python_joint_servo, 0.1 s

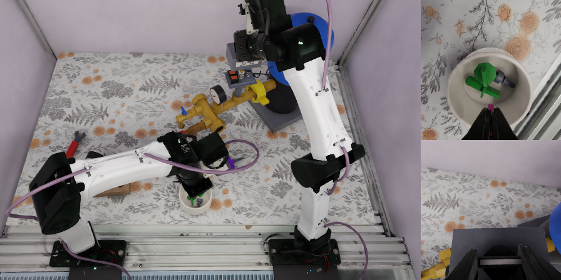R joints 29 113 148 -77 12 10, 430 -116 398, 74 16 -66, 22 -98 1, 29. L joints -62 96 77 -59 0 0, 163 1 126, 9 -17 -98, -88 -48 0, 3. Camera -161 4 956, 49 -4 -87, -1 -100 4
right.servo_j([0.501, 1.976, 2.592, -1.349, 0.208, 0.170])
right.gripper.move(0.029)
left.servo_j([-1.080, 1.677, 1.336, -1.030, -0.007, -0.004])
left.gripper.move(0.003)

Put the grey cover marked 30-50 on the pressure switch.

right.servo_j([0.499, 1.965, 2.588, -1.354, 0.203, 0.164])
right.gripper.move(0.000)
left.gripper.move(0.000)
